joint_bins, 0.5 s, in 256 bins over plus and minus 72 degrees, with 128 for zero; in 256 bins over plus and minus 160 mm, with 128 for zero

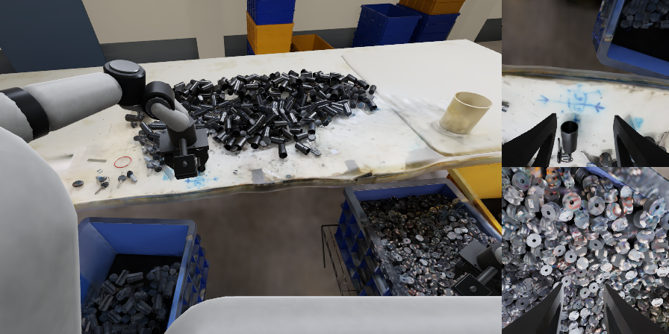R joints -48 85 -86 -94 -33 -17 -31, 276 -425 390, -1 1 -100, 85 52 0, 33. L joints -56 52 -54 -90 -30 -51 -75, 488 206 544, -1 1 -100, -23 97 1, 49. Torso joints 520. Base. Camera 65 58 972, 71 0 -71, 0 -100 0

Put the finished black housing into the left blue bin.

128 128 128 128 128 128 128 95 128 128 128 128 128 128 128 143 128 148 129 128
